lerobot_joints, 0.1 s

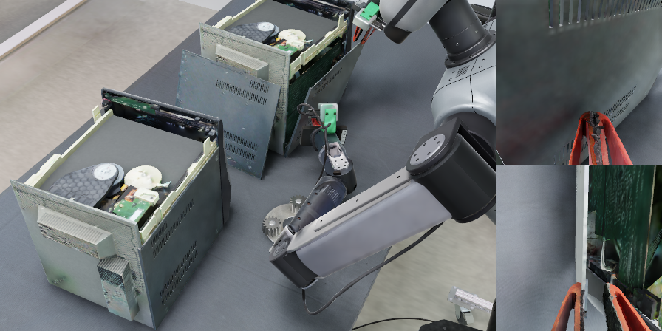R joints 45 91 -45 -2 -70 -38, 334 -398 242, 29 22 -93, 95 -13 27, 15. L joints 10 171 -74 130 43 -72, 362 -183 119, 60 -80 -8, -80 -59 -9, 0. Camera -18 904 1015, 34 -65 -68, -89 -46 0
{"right_j1.pos": 44.8, "right_j2.pos": 90.9, "right_j3.pos": -45.1, "right_j4.pos": -1.9, "right_j5.pos": -70.2, "right_j6.pos": -38.3, "right_grip.pos": 16, "left_j1.pos": 10.2, "left_j2.pos": 170.7, "left_j3.pos": -73.9, "left_j4.pos": 130.0, "left_j5.pos": 42.7, "left_j6.pos": -72.0, "left_grip.pos": 0}

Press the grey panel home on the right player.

{"right_j1.pos": 48.2, "right_j2.pos": 89.7, "right_j3.pos": -44.7, "right_j4.pos": 1.2, "right_j5.pos": -73.6, "right_j6.pos": -38.8, "right_grip.pos": 17, "left_j1.pos": 10.2, "left_j2.pos": 170.7, "left_j3.pos": -73.9, "left_j4.pos": 130.0, "left_j5.pos": 42.7, "left_j6.pos": -72.0, "left_grip.pos": 0}
